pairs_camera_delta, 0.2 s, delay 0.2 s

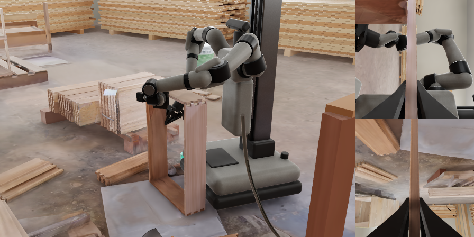R -64 22 2152, -59 80 -8, 50 28 -82, 11. L -60 -122 1883, 22 -34 92, -2 -94 -34, 11. Camera 1087, 0 -94 -34

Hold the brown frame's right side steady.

R: position x=+5 y=+3 z=-5 rotation rx=+1.0 ry=-0.1 rz=+0.4 grip=-11 | L: position x=+2 y=+2 z=-2 rotation rx=+0.2 ry=-0.2 rz=+0.3 grip=-11
